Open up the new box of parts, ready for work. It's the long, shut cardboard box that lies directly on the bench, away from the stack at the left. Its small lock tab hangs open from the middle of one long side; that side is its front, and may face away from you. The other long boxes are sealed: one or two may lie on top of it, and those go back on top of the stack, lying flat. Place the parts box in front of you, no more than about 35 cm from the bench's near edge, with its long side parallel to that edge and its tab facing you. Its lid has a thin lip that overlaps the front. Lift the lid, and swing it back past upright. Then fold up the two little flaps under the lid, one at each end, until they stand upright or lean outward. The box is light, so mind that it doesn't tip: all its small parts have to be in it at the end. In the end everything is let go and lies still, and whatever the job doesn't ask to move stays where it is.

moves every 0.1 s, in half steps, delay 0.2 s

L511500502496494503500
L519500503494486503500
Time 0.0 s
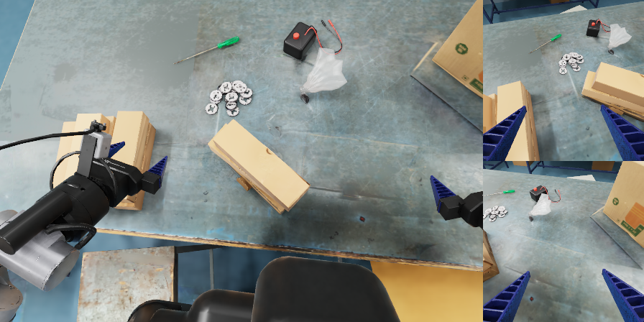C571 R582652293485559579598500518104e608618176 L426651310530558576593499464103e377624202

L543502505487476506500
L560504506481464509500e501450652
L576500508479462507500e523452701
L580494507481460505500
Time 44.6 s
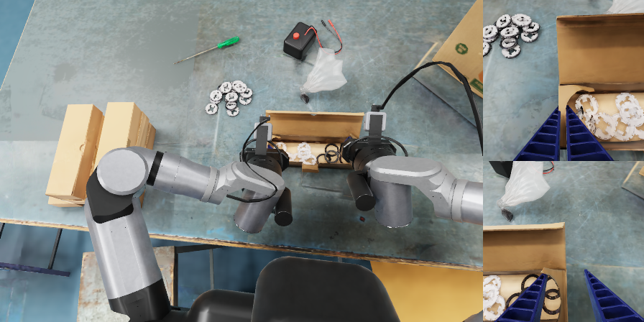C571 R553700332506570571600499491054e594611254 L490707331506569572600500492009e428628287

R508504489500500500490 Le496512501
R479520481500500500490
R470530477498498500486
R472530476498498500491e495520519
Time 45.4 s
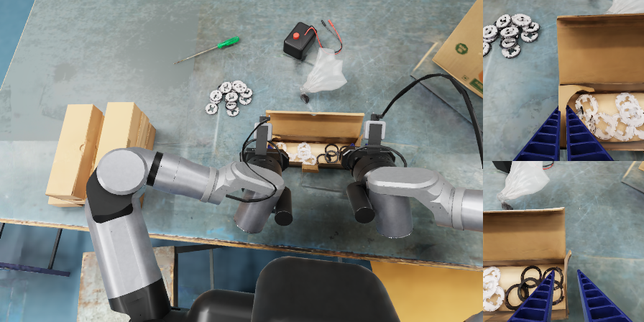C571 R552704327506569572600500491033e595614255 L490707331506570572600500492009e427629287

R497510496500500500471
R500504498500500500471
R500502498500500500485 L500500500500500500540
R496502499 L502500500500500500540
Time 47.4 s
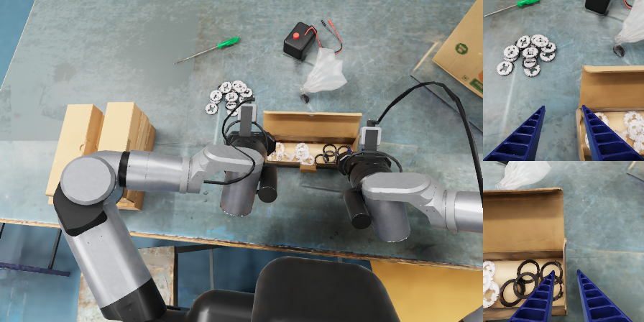C571 R551708326506570571600500492034e595615256 L481697338506570572600500492052e417624283

R516456524502502500510
R520454525502500500507
R530464521502500502508
R541478516502502502505
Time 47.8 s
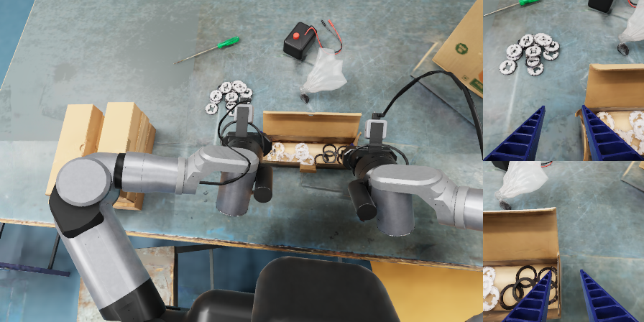C571 R554702328506570571600500492044e596613253 L479698338505570571600500492052e415625283

R538490508500502500505
R530492507
R515494506
R507496503
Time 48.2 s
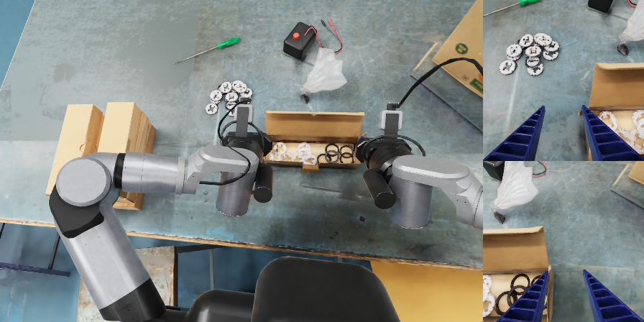C571 R560698331506570571600500492051e600611248 L479698338505570571600500492052e415625283

hold
hold
hold
hold
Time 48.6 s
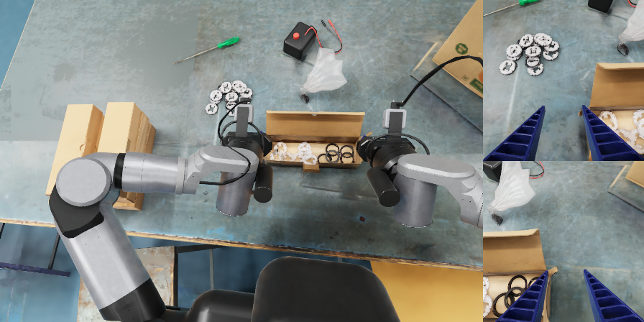C571 R562698331506570571600500491052e601611247 L479698338505570571600500492052e415624282

R497488496 L501488494
R493476493 L504476489
R495452485 L501450482
R498432478500498500500 L496432474498500500500
R526426475494498501516 L468428479494502501515
R555432475490500502516 L441432483490502500515
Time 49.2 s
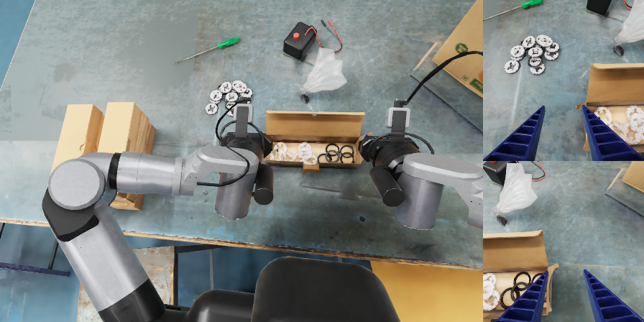C571 R562691328506571570600500491052e602609243 L479691335505571571600501492052e413621280

R562440484492502501518 L433442489492498499518
R558452484492502501511 L444448491494498499511
R541466489496502501509 L462466492494500499509
R525476494 L477476498
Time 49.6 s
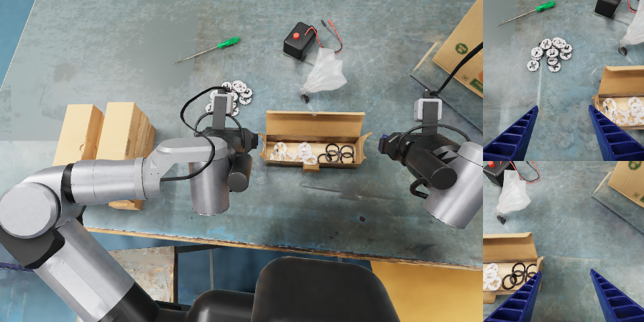C571 R571679323505576565600500493074e607606231 L468679331505575565600501492073e404614272

R508490497 L491490497
R502496500 L496496501
hold
hold
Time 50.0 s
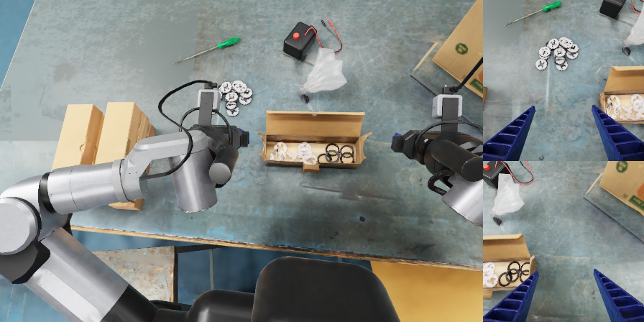C571 R576676322505576564600500492080e609607227 L464675331505577564600501492079e399613268

hold
hold
hold
hold
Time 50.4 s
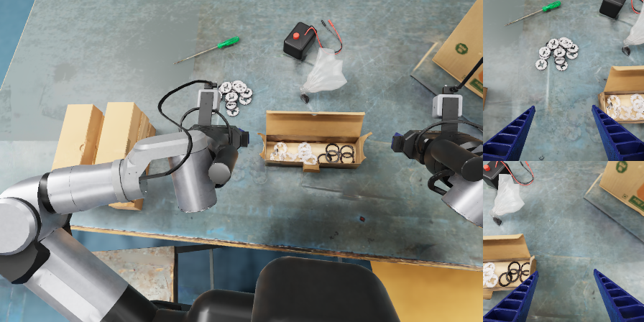C571 R576675322505576564600500492080e609607227 L464675331505577564600501492079e399613268

hold
hold
hold
hold
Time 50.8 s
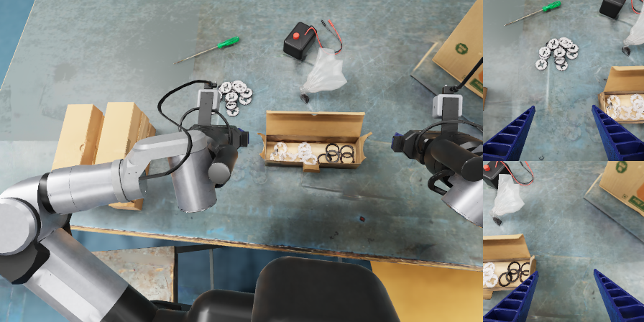C571 R576675322505576564600500492080e609607227 L463675331505577564600501492079e399613268

hold
hold
hold
hold
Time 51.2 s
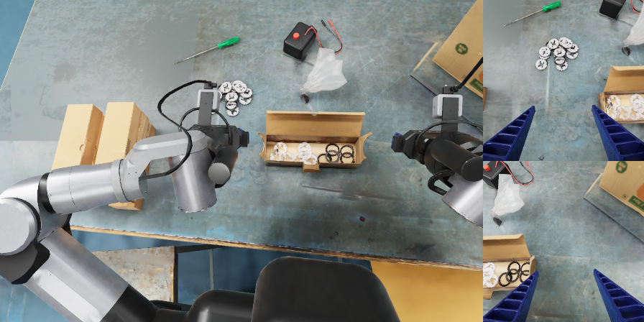C571 R576675322505576564600500492080e609607227 L463675331505577564600501492079e399613268

done
